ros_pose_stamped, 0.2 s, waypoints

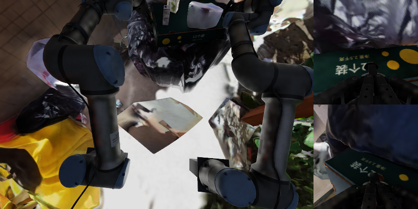R 986 -371 525, 49 53 -69, -76 -13 -64, 1. L 873 87 565, 24 -32 -91, 96 22 18, 0. Camera 112 -42 1200, 31 7 -95, 8 -100 -5
right_pose: {position: {x: 0.9856, y: -0.3705, z: 0.5246}, orientation: {x: -0.750, y: 0.531, z: -0.051, w: 0.391}}
right_gripper: {position: 0.0012}
left_pose: {position: {x: 0.8734, y: 0.0866, z: 0.5647}, orientation: {x: 0.622, y: 0.755, z: -0.049, w: 0.201}}
left_gripper: {position: 0.0000}

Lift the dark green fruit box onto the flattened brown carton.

right_pose: {position: {x: 0.9814, y: -0.3663, z: 0.5367}, orientation: {x: -0.751, y: 0.529, z: -0.050, w: 0.392}}
right_gripper: {position: 0.0013}
left_pose: {position: {x: 0.8691, y: 0.0858, z: 0.5687}, orientation: {x: 0.622, y: 0.755, z: -0.049, w: 0.200}}
